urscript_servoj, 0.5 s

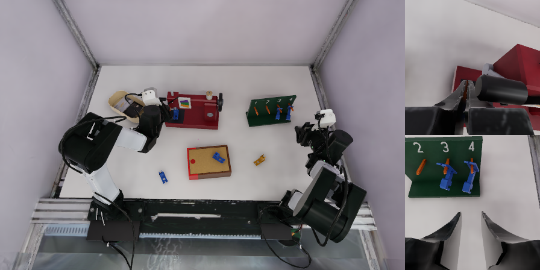R joints -34 68 15 33 -41 -12, 305 -391 116, 96 13 -25, 14 -99 0, 24. L joints -26 103 34 53 -21 -25, 418 156 90, 97 -7 -25, 2 -95 32, 0. Camera -147 -22 874, 48 2 -88, 2 -100 -1
servoj([-0.5972, 1.1887, 0.2665, 0.5696, -0.7088, -0.2171]) # right
rq_move(180) # right
servoj([-0.4519, 1.7950, 0.5964, 0.9281, -0.3629, -0.4385]) # left
rq_move(255) # left

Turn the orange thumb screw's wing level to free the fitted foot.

rq_move(182) # right
servoj([-0.4825, 1.6851, 0.5427, 0.8960, -0.3853, -0.4442]) # left
